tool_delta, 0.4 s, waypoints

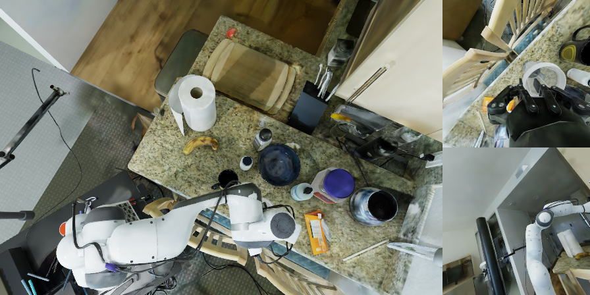R 171 1128 -29, 0 100 1, -31 0 95, 36. Camera 1274, 0 98 22, 100 -1 0

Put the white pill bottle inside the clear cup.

R495554443500500492524
